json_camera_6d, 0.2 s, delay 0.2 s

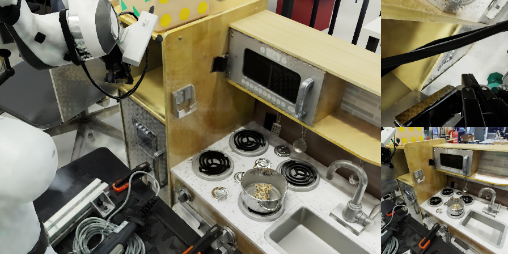R -159 -121 1011, 18 48 86, -26 86 -43, 0. Camera 958, 0 -77 -63
{"arm": {"position": [-0.159, -0.121, 1.011], "rotation": [0.949, 0.146, -0.281, -0.261, 0.863, -0.433], "gripper": 0.000}}

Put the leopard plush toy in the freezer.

{"arm": {"position": [-0.057, -0.047, 1.006], "rotation": [0.505, 0.745, -0.435, -0.847, 0.525, -0.083], "gripper": 0.000}}
